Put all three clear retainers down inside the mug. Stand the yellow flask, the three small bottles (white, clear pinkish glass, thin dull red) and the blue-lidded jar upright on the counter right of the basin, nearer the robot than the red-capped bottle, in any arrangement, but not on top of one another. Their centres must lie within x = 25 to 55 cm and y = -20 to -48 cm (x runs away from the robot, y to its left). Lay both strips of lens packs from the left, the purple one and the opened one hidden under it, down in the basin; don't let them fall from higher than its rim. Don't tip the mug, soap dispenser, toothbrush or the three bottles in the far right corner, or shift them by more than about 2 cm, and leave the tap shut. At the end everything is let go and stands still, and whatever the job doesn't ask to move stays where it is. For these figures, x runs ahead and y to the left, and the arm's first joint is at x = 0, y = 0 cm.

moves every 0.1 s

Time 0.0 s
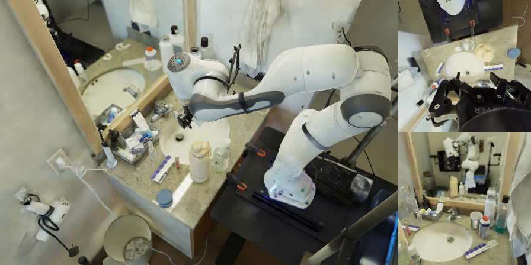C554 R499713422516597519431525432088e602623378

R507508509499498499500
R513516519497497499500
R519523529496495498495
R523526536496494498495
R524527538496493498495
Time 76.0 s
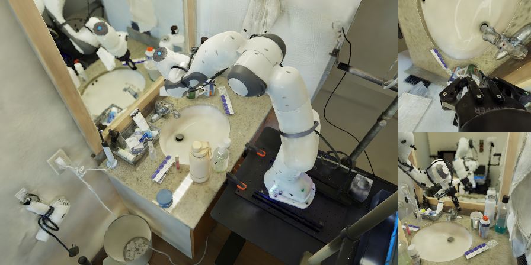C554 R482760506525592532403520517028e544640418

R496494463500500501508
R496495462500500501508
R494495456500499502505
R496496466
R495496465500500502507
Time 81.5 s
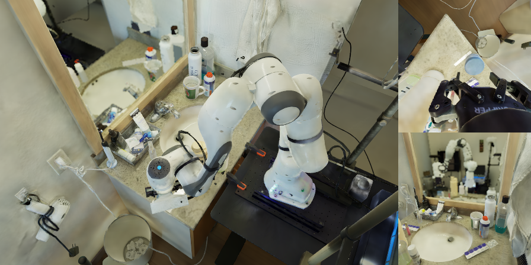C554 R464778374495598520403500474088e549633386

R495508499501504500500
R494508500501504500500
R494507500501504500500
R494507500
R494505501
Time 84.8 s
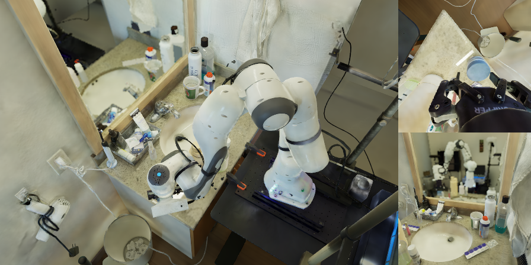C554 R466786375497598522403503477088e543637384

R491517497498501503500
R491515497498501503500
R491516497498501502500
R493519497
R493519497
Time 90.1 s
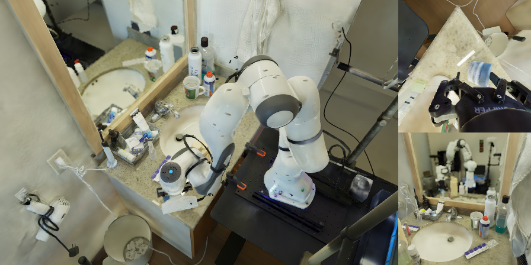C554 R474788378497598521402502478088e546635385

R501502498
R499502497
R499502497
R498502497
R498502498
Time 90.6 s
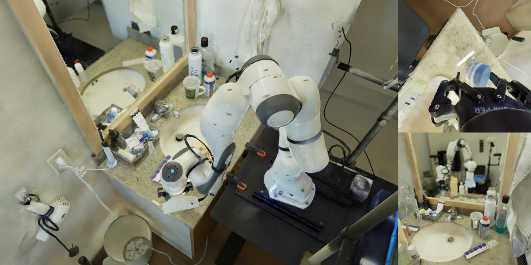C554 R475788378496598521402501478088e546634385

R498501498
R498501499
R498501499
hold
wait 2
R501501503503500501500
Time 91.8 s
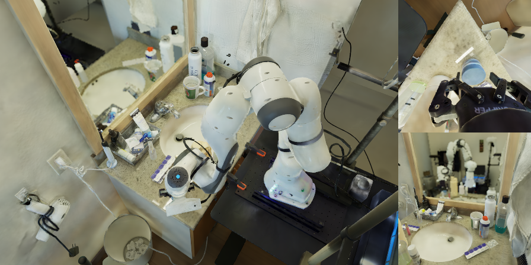C554 R476789379492596527403498477088e546634383

R504506507505501499500
R503508507504501499500
R502510506503500499500
R501508504
R500506503
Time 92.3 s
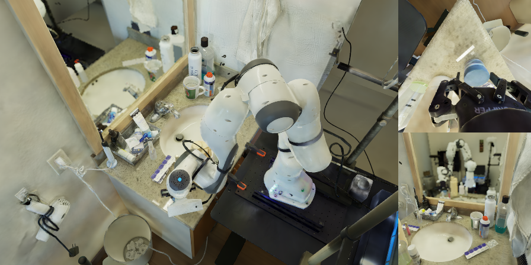C554 R477791381492595529403499477088e545635382

R498504501
R497502501
R497502501
R497502501
R497502501
R497502501
R497501500
R498501500
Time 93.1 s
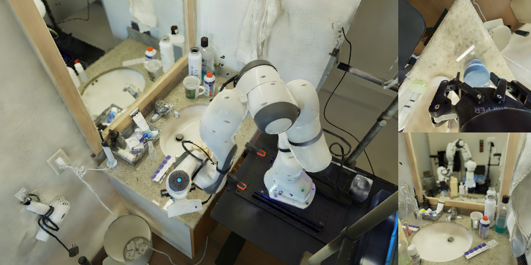C554 R476792381492595530403499477088e545636382

hold
hold
hold
hold
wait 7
R500499500500501500460
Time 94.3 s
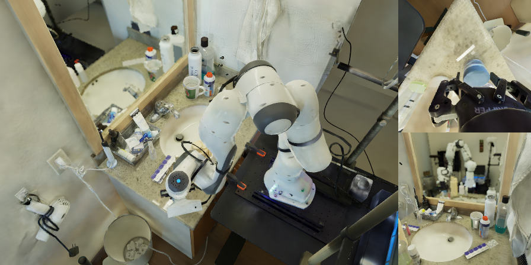C554 R476792381493595530403500477086e544636381

R500499500500501500460
R500499500500500500460
R500499500500500500460
R501499500500500500460
R501499500500500500460
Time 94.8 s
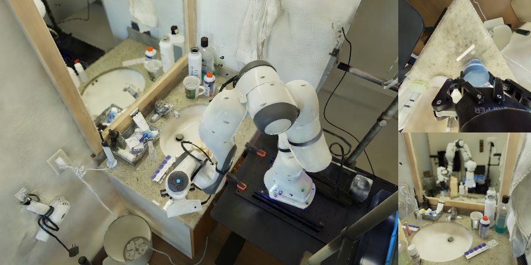C554 R476792381493595530403500478071e545636382

R501499499500500500460
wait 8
R500486501
R499473502
R490455509499502500490
R483442516499503499490
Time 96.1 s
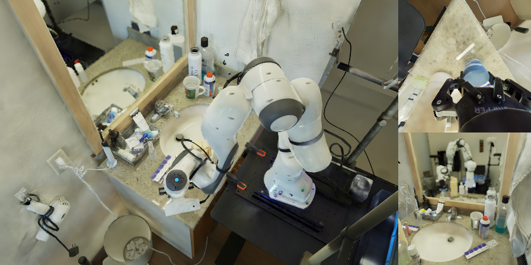C554 R474785382493594532402499479071e548633383

R478436528498504499490
R473435536498504499490
R474440543498504499490
R476446547498504499490
R483458546498503498490
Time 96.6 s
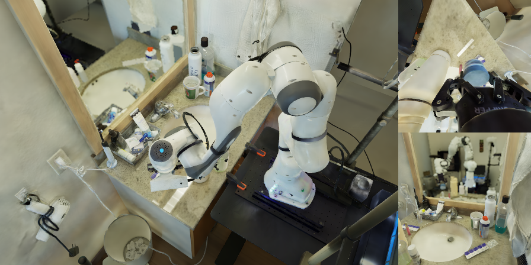C554 R465762397494594533401499486071e560627390

R488468544498502498490
R491475542498502498490
R493484530497501499490
R496488532497501499490
R500489536498501499490
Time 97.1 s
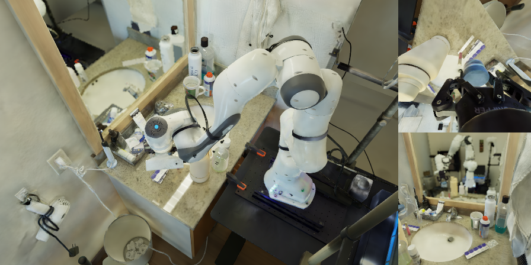C554 R463753411496594533400499490071e565625394

R502489543498502499490
R501491534
R505493535
R509496537497501499490
R513498542497502499490
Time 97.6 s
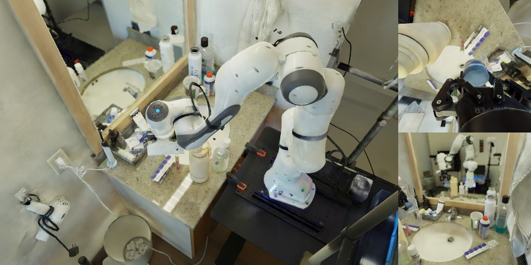C554 R465750425498594533400500494071e567624396

R511500533
R515503533
R517505533497501500490
R520507537
R515505530497500502490
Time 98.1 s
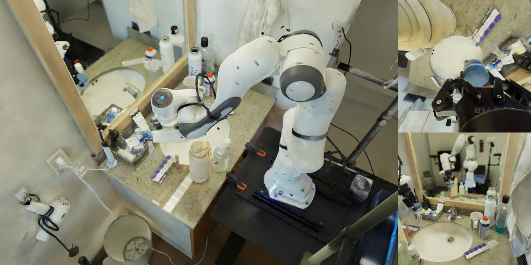C554 R472751439502594533400502499071e568624399

R516507531498500502490
R519508532498500503490
R522511536499500503490
R518509530499499503490
R520509530499499503490
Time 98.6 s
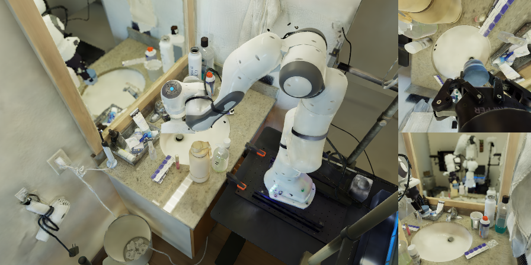C554 R480754450503595532400502503071e570624401

R521510531499499503490
R525511534
R519509528499498502490
R521510528499499502490
R523511529
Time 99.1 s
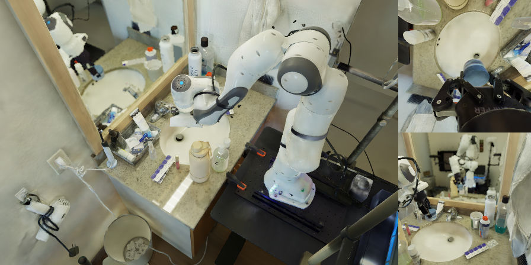C554 R489757461504595532400502506071e572624404

R527513533499499503490
R521511527499499503490
R523512527499499503490
R524514528500499503490
R528516531500500503490
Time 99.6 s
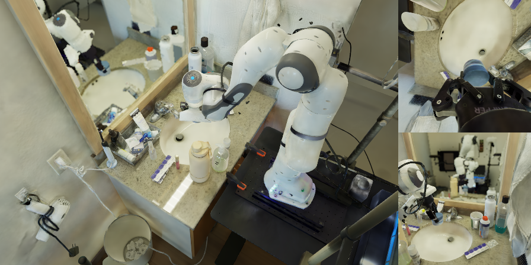C554 R499761470504595531400502509071e573624406

R522514526
R523515527
R524516528500499502490
R529518531500500502490
R523516526
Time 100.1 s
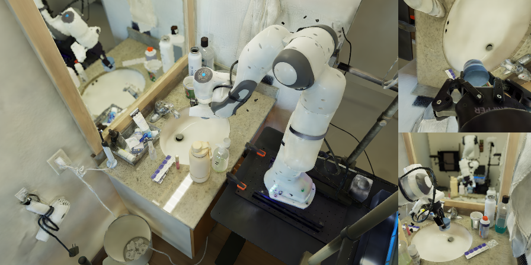C554 R510765479505595531401501513071e573624409

R525516526
R526516527500499502490
R531517530500500502490
R525515525
R526515526
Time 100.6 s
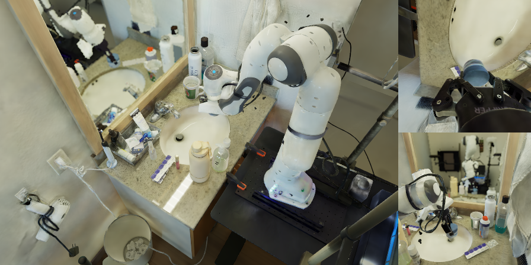C554 R521770488506595531401501516071e572625413

R528515526500499502490
R533516529500500502490
R527514525
R528514525
R530514526501499502490
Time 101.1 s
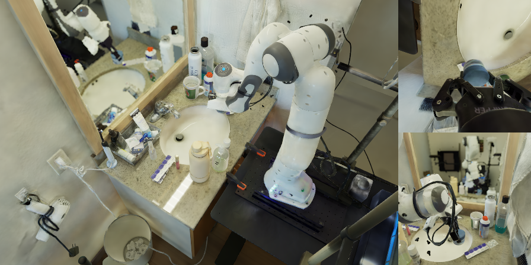C554 R532774495507595530402501519071e571627417

R535515528501500502490
R528513524
R530513524501500501490
R532512525
R536513529501500502490
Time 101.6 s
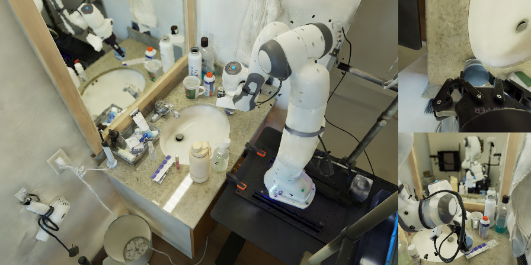C554 R542778501508595529402502522071e570629421

R529510526
R531510528501500502490
R531510528501500502490
R535510531501501502490
R527509527
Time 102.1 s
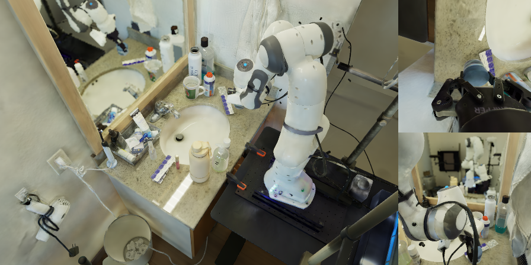C554 R557781509509596528403502525071e572631427

R529509528502500501490
R531508528502500501490
R536509530502501502490
R529507526
R529510525502500502490
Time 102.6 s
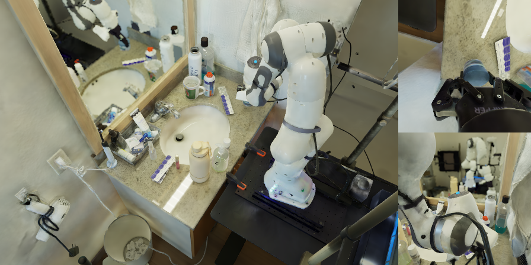C554 R570782515510596528404502528071e575632432

R526511523502500501490
R524512522
R522512521502500501490
R514510518
R508512516502499502490
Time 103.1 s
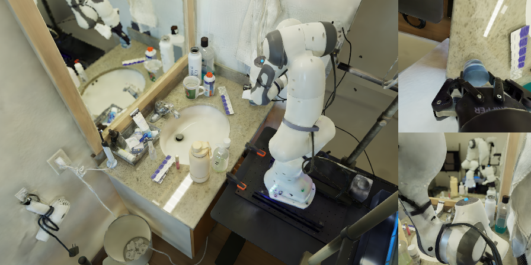C554 R578785518511596527405502530071e577635437

R503514513503499502490
R501516512503498502490
R501516511502498501490
R502514512
R502513513
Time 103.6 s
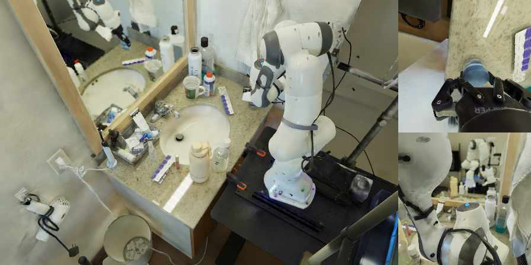C554 R578789518510596527405502530071e576637440

R502512513503499501490
R501512512503499502490
R502509511503499501490
R502507511503500501490
R502504512503500501490
